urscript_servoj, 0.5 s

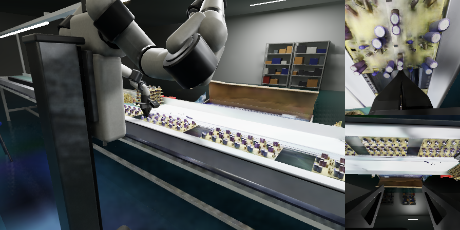R joints 47 77 108 -142 22 -68 -91, 274 -245 313, 54 1 -84, -2 100 0, 89. L joints -43 57 -70 -108 -16 35 -56, 387 211 -1, 1 0 -100, -99 13 -1, 0. Camera -376 -634 334, 74 62 -28, 64 -77 0
servoj([0.8126, 1.3500, 1.8807, -2.4857, 0.3789, -1.1817, -1.5961]) # right
rq_move(2) # right
servoj([-0.7543, 0.9966, -1.2199, -1.8824, -0.2819, 0.6085, -0.9770]) # left
rq_move(255) # left

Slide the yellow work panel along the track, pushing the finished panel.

servoj([-0.7607, 0.8083, -1.2703, -1.9055, -0.3159, 0.8131, -1.0057]) # left
